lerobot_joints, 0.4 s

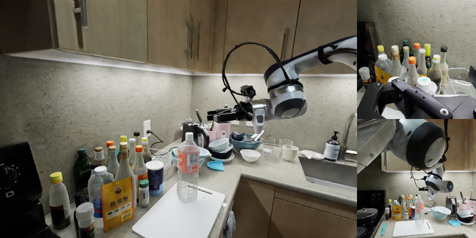R joints -54 46 52 -92 71 138 57, 806 -31 387, 66 73 -17, 74 -67 0, 88. Camera 284 439 520, 82 -53 -21, -53 -85 3
{"j1.pos": -54.4, "j2.pos": 46.0, "j3.pos": 51.8, "j4.pos": -92.3, "j5.pos": 70.6, "j6.pos": 138.2, "j7.pos": 57.3, "grip.pos": 100}

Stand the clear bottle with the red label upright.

{"j1.pos": -55.6, "j2.pos": 44.5, "j3.pos": 52.0, "j4.pos": -94.3, "j5.pos": 70.8, "j6.pos": 136.5, "j7.pos": 57.4, "grip.pos": 100}
